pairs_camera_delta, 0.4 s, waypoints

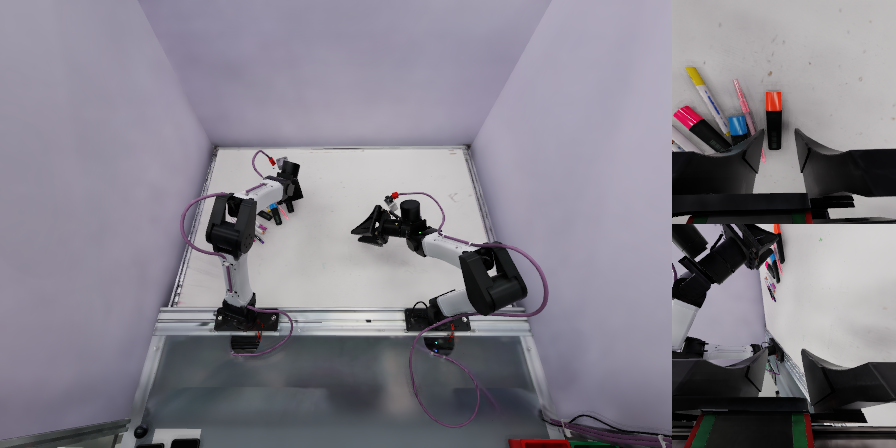R 76 33 947, -84 -9 53, 44 45 78, 56. L -182 -104 1118, -16 -12 98, 95 -30 12, 47. Camera 975, -1 -48 -88

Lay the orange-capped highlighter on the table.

R: position x=+0 y=-1 z=+0 rotation rx=+0.0 ry=+0.1 rz=+0.1 | L: position x=-4 y=+25 z=+26 rotation rx=-4.0 ry=-1.3 rz=+0.5 grip=-1
